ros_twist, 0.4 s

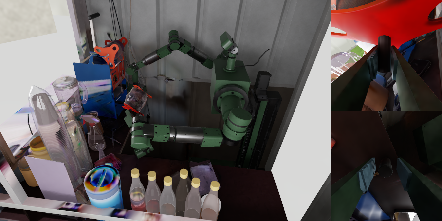R 590 -238 22, 0 -1 -100, -89 46 0, 39. L 564 54 128, 62 -76 20, -36 -50 -79, 17. Camera 185 1125 905, 11 -82 -56, -99 -14 0

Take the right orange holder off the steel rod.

right_twist: {linear: {x: -0.001, y: 0.002, z: 0.112}, angular: {x: 0.01, y: 0.00, z: 0.00}}
right_gripper: {position: 0.060}
left_twist: {linear: {x: 0.000, y: 0.000, z: 0.000}, angular: {x: 0.00, y: 0.00, z: 0.00}}
left_gripper: {position: 0.000}
